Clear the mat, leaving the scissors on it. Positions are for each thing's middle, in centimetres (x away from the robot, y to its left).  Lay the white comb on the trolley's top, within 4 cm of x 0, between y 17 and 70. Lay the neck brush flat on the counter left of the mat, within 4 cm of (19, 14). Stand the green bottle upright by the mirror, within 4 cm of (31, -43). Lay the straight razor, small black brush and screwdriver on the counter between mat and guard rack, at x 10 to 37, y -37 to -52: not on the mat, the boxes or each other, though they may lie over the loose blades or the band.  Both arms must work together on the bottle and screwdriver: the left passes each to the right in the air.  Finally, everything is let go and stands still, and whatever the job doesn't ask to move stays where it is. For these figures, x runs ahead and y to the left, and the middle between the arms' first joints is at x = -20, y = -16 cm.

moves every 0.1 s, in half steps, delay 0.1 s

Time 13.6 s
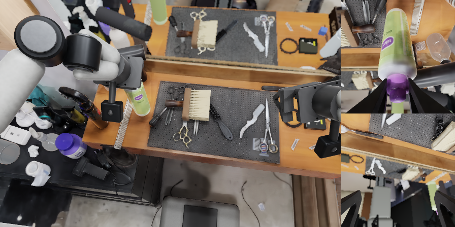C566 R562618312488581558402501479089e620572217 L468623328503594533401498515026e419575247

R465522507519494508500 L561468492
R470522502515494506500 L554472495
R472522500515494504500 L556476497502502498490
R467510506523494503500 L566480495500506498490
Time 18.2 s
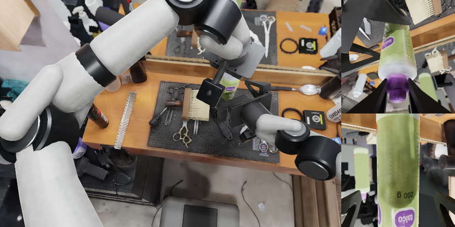C566 R531632326466538586407500464089e610573235 L530614328518594529416500555025e450574277

R494498515
R495500509
R497502506
R497504506
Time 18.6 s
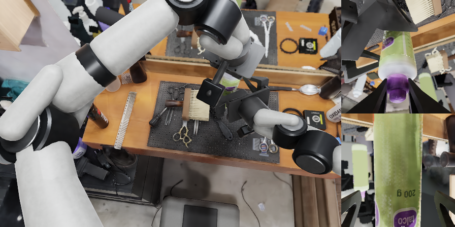C566 R530631328466537586407500463089e609573237 L530614328518594529416500555025e450574277

R499504506500500498460
R498502502500500498460
R500502502500500500460
R500502502500500500460
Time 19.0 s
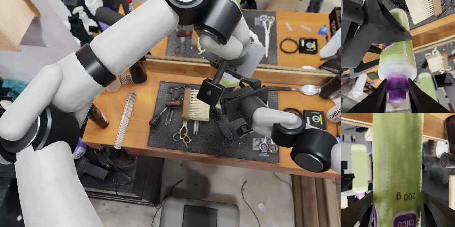C566 R529631329466537586407500463053e609574238 L530614328518594529416500555025e450574277

R500502500500500500460
R500502502500500500460
R500500502500500500460
R502500500
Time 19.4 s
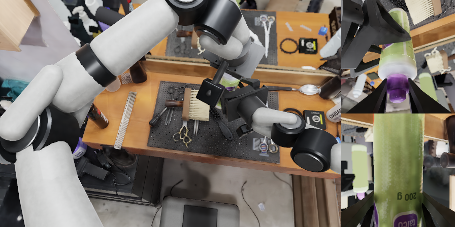C566 R529632329466537586407500463051e609574238 L530614328518594529416500555025e450574277

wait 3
L502500500500500500525
L500500500500500500525
L500500500500500500522
R498496502 L500500500500500500505
